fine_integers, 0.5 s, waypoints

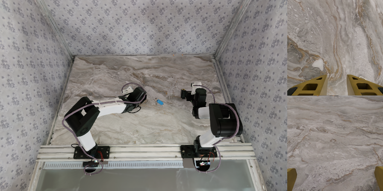R 377 -312 60, 89 -3 -46, -2 -100 3, 93. L 323 31 57, 63 -21 -75, 43 -71 56, 20. Camera -177 0 947, 51 0 -86, -1 -100 -1
37680,-31158,6024,26508,-117,16209,9290,32341,3071,5746,24374,8629,7705,2033

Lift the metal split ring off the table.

37681,-31158,6028,26507,-117,16210,9291,31477,-2725,4730,22814,10104,5384,1934
